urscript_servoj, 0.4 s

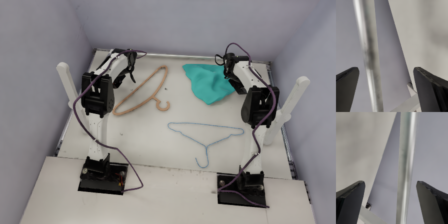R joints 8 136 118 -63 52 -22, 469 -379 119, 21 -77 -60, 33 -52 79, 71. L joints -7 131 110 -66 -53 15, 434 399 118, 13 79 -59, -27 -55 -79, 75. Camera -105 25 856, 46 2 -89, 9 -100 2
servoj([0.1387, 2.3693, 2.0540, -1.1039, 0.9115, -0.3756]) # right
rq_move(43) # right
servoj([-0.1269, 2.2841, 1.9270, -1.1453, -0.9301, 0.2541]) # left
rq_move(34) # left

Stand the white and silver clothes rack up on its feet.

servoj([0.1333, 2.3651, 2.0751, -1.1282, 0.9612, -0.3786]) # right
rq_move(46) # right
servoj([-0.1188, 2.2803, 1.9520, -1.1759, -0.9764, 0.2697]) # left
rq_move(37) # left
